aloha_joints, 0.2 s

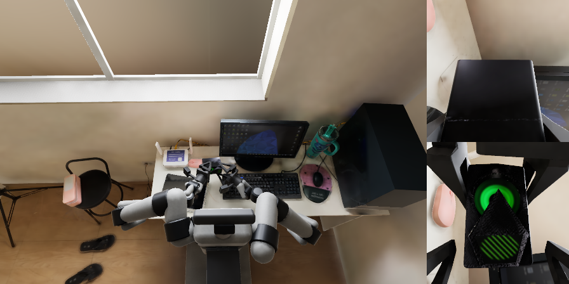R joints 16 61 -32 -136 -54 -7 8, 353 -11 150, 64 77 -6, 25 -13 96, 88. L joints -14 67 -72 -140 125 -41 -4, 370 51 147, 84 -43 -34, 33 -10 94, 61. Camera -145 36 1300, 51 -1 -86, -1 -100 0
[-0.253, 1.165, -1.249, -2.448, 2.177, -0.714, -0.071, 0.68, 0.277, 1.056, -0.558, -2.372, -0.942, -0.117, 0.140, 0.98]

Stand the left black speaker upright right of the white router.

[-0.274, 1.169, -1.254, -2.435, 2.146, -0.694, -0.041, 0.23, 0.321, 1.228, -0.524, -2.462, -0.868, -0.074, 0.179, 0.86]
